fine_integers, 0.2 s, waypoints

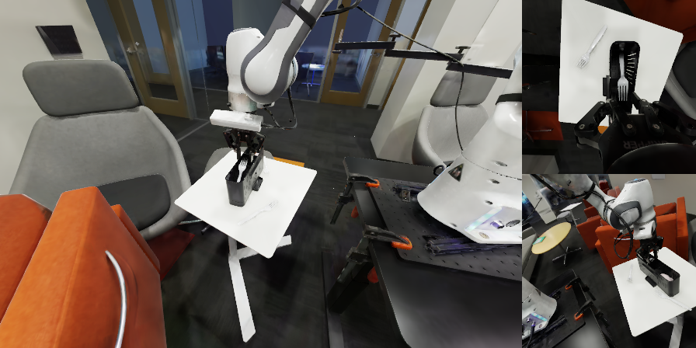R 569 -121 132, 1 2 -100, 100 -9 0, 41. Camera 426 391 468, 13 -78 -61, -98 -18 3
56878,-12093,13228,-23095,-21183,-219,4079

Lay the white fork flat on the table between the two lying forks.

56872,-12084,12156,-23133,-21210,-234,3972
